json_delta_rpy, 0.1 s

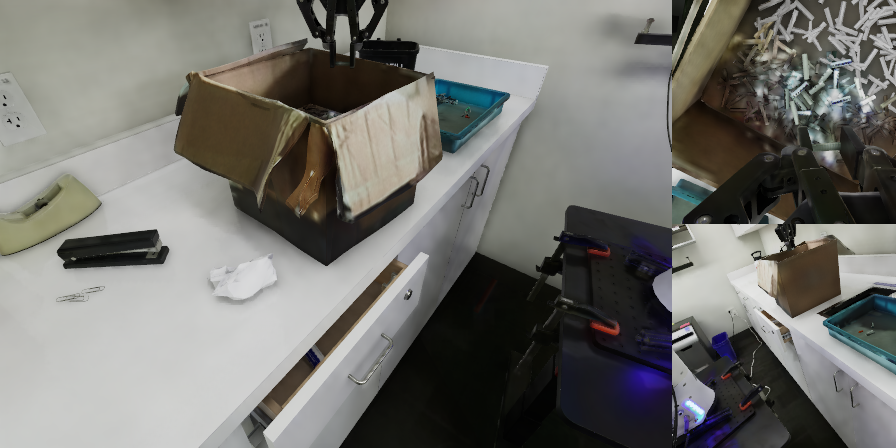R 661 84 283, 0 -1 -100, 95 30 0, 28. Camera 398 623 439, 35 -68 -64, -89 -45 -1

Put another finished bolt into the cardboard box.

{"arm": {"grip": 0.00}}
